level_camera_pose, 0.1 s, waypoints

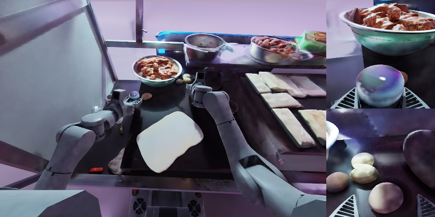R 212 528 638, 15 54 83, 98 0 -18, 83. L -167 513 503, 21 47 86, 97 0 -24, 63. Base. Head 0 50. Camera 580, 0 77 64, 100 0 0
R553632410515554583598500482083 L458628376521547586597500476063 B500500500 E500500

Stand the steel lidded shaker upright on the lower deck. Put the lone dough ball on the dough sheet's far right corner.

R554636415515554583598499482084 L458628376522547585597500475048 B499500500
